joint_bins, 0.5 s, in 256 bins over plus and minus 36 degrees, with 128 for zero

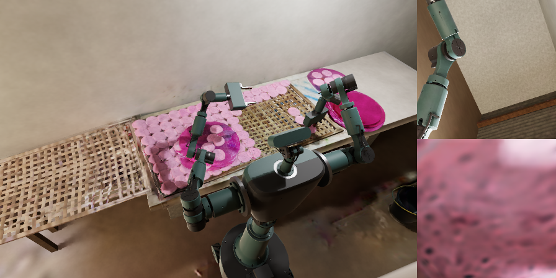R joints 37 92 45 96 47 52 -73, 378 -521 29, 0 0 -100, 17 -98 0, 65. L joints -155 -116 114 -58 -72 67 -111, 516 -130 309, -6 -98 -17, 91 -12 39, 83. Camera -396 481 1182, 61 -23 -76, -36 -93 0

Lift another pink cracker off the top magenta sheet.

128 129 128 129 128 127 128 187 122 130 150 136 142 142 163 244
